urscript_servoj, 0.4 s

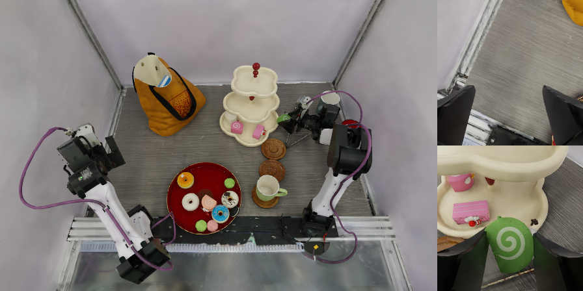R joints -13 110 52 31 -62 -25, 447 -257 97, 60 78 -20, 79 -61 2, 48. L joints 39 43 59 -56 10 9, 179 417 245, 69 33 -64, 42 -91 -1, 86. Camera -185 -6 963, 50 4 -86, 1 -100 -4
servoj([-0.2295, 1.9198, 0.9104, 0.5455, -1.0897, -0.4396]) # right
rq_move(112) # right
servoj([0.6726, 0.7508, 1.0219, -0.9740, 0.1787, 0.1603]) # left
rq_move(0) # left

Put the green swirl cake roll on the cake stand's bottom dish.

servoj([-0.0974, 2.0379, 0.9886, 0.6762, -0.9502, -0.3250]) # right
rq_move(133) # right
